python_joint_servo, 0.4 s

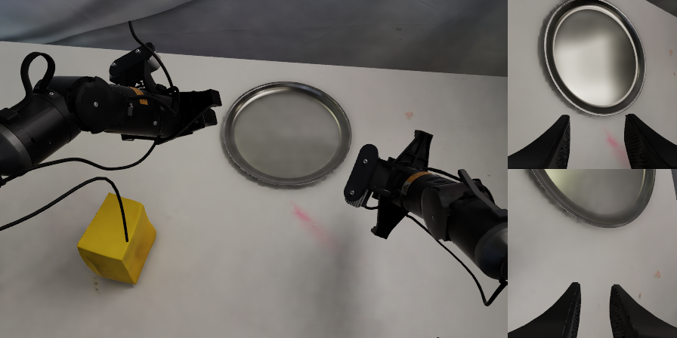R joints 9 88 -45 -4 13 -61, 376 -235 127, 64 10 -77, 75 -33 58, 20. L joints -24 101 -78 -21 36 -22, 408 60 211, 49 -45 -74, 2 -85 53, 36. Camera 9 -47 734, 52 3 -85, 6 -100 0
right.servo_j([0.163, 1.537, -0.792, -0.064, 0.219, -1.067])
right.gripper.move(0.020)
left.servo_j([-0.412, 1.762, -1.369, -0.371, 0.620, -0.379])
left.gripper.move(0.036)

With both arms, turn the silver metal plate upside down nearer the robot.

right.servo_j([0.238, 1.663, -0.852, -0.106, 0.163, -1.193])
left.servo_j([-0.410, 1.911, -1.431, -0.541, 0.525, -0.433])
left.gripper.move(0.026)
